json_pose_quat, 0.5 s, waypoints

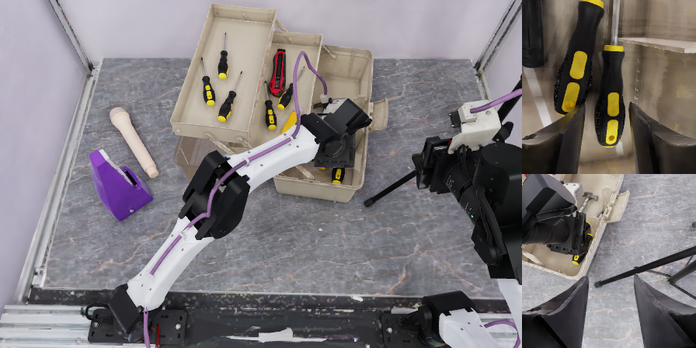R 248 -255 306, 92 17 -34, 18 -98 0, 46. L 391 -134 43, 47 -26 -85, -15 -97 21, 40. Camera -169 17 962, 50 3 -87, 2 -100 -3
{"right": {"position": [0.248, -0.255, 0.306], "rotation": [0.053, -0.815, -0.076, -0.572], "gripper": 0.046}, "left": {"position": [0.391, -0.134, 0.043], "rotation": [0.121, 0.960, -0.046, 0.249], "gripper": 0.040}}

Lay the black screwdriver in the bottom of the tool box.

{"right": {"rotation": [0.053, -0.815, -0.076, -0.573]}, "left": {"position": [0.374, -0.126, 0.098], "rotation": [0.122, 0.960, -0.048, 0.246], "gripper": 0.039}}
